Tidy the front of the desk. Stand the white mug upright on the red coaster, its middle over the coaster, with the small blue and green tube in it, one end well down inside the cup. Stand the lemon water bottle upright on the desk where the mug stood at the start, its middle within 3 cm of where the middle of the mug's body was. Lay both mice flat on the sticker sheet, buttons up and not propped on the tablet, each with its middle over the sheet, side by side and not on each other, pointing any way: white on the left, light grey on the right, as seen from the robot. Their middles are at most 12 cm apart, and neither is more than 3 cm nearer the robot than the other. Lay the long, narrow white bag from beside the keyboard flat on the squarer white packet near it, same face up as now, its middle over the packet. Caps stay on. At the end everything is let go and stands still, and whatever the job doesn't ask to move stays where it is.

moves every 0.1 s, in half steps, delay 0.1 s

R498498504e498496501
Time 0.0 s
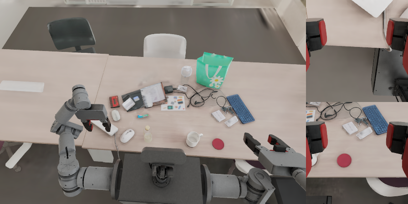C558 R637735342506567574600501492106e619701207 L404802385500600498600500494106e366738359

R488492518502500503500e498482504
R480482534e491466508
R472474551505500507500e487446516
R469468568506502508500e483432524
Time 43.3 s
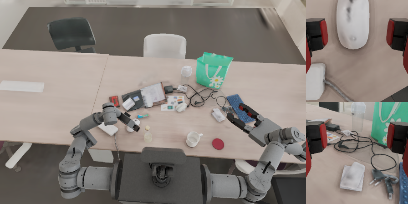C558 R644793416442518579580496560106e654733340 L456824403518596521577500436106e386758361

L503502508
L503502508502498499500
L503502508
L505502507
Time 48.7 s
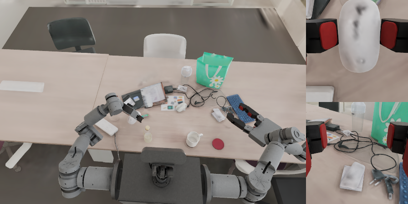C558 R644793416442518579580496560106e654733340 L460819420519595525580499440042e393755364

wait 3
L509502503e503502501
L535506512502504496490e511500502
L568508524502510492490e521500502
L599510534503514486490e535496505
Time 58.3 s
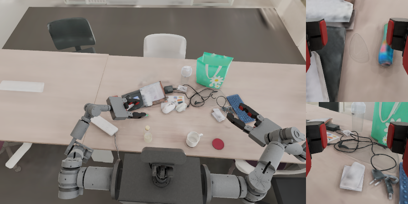C558 R644793416442518579580496560106e654733340 L471830442569563535535513407106e374778339

L500506500
L500500500
L500500500
hold
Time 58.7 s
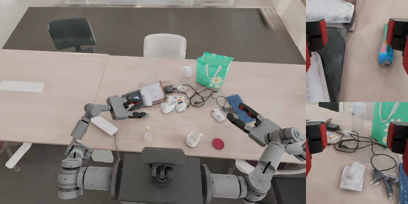C558 R644793416442518579580496560106e654733340 L472830443570562536536513408106e374778339

hold
L496502491
L492502481
L494504480
L493504483
L493502483
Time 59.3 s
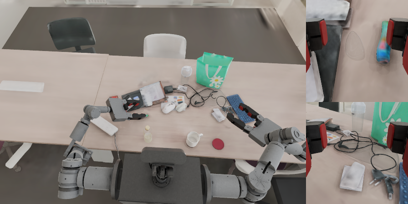C558 R644793416442518579580496560106e654733340 L471830439570562535535513407106e373779336

L493502483
L494500487
L495500489
L495500489
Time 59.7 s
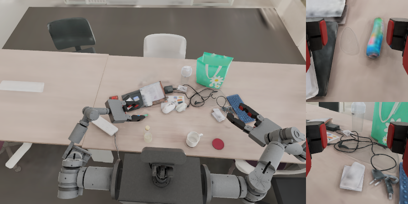C558 R644793416442518579580496560106e654733340 L470830436570563535535514407106e371780334

L496502488
L496500491
L497500492
L497500492
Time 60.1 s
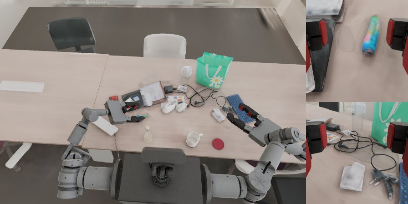C558 R644793416442518579580496560106e654733340 L469830434570563535535514407106e370781332

L498502494
L499496498
L500492500
L500484500
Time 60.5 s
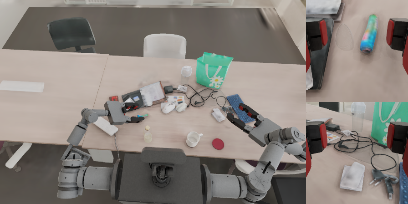C558 R644793416442518579580496560106e654733340 L468830433569563535535513407106e370781332

L502478499
L500486500
L500496500
hold
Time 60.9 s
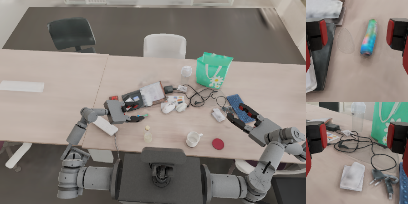C558 R644793416442518579580496560106e654733340 L468827433569563535535514407106e370780332

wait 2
L496500501e504504499
L486500500499500498500e518510497
L474500494495502496500e535518498
L472502481493504493500e549524497
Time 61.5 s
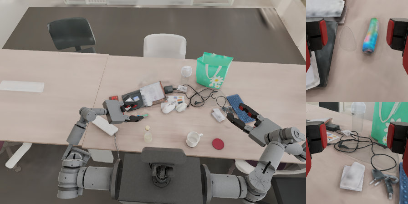C558 R644793416442518579580496560106e654733340 L464828433570563534535512407106e373782332

L483500461492508489500e557526494
L496498445491512484500e561524494
L507496437490512482500e558520496
L513494442493510483500e548516496
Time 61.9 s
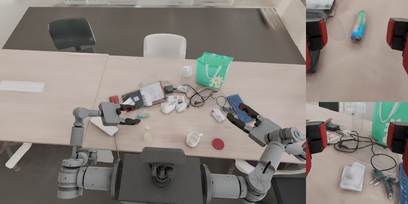C558 R644793416442518579580496560106e654733340 L462827423578557525529503404106e383787331

L513494462496508488500e531510496
L507496485499504496500e512502499
L503498498
hold
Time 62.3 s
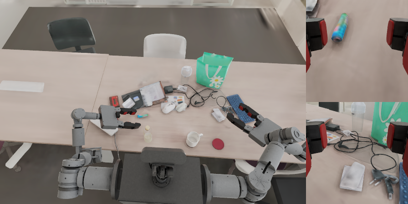C558 R644793416442518579580496560106e654733340 L464827418582554521525500403106e388788330

hold
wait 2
L505496511e497494509
L516490537499502498500e492480530
L523486564e486462554
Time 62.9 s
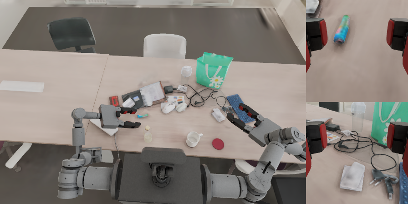C558 R644793416442518579580496560106e654733340 L466826421582553521525499403106e388786334

L518484582e482452559
L509490576501498502500e483454553
L503494554e488468532
L500496522e495488511
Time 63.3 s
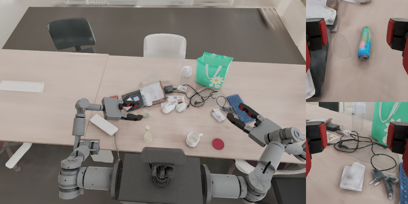C558 R644793416442518579580496560106e654733340 L468824436582553522526500403106e385778343

L499498506
hold
hold
hold
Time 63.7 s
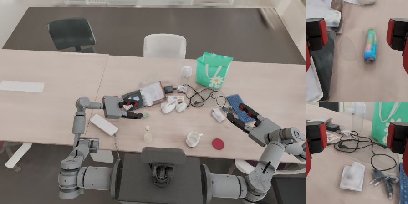C558 R644793416442518579580496560106e654733340 L468824436582553522526500403106e385777344

hold
L505506514508498502500e505508494
L512514542521498505500e515514490
L513516547523500506500e517510496
L507506524512500504500e509504499
L502502506
